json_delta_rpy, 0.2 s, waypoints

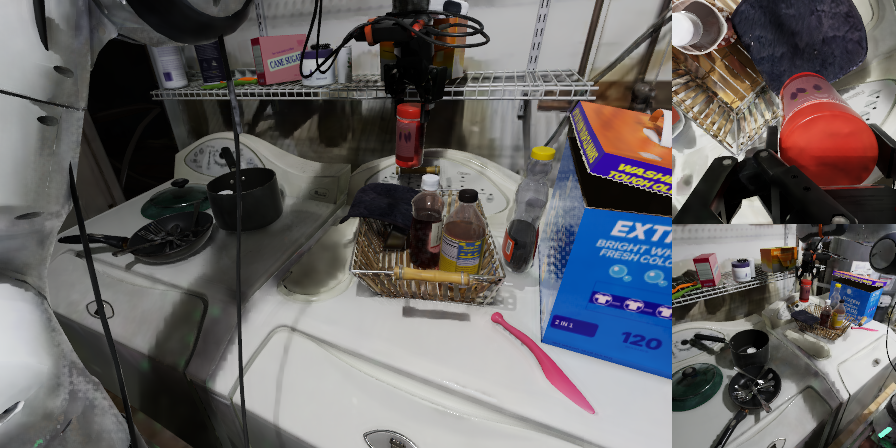R 687 -141 269, 0 1 -100, 42 91 1, 63. Camera -17 -358 452, 74 44 -51, 47 -88 -7

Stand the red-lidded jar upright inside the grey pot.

{"arm": {"position": {"x": 10.1, "y": 133.6, "z": -10.3}, "rotation": {"roll": -0.3, "pitch": 0.3, "yaw": 22.4}, "grip": 0.28}}
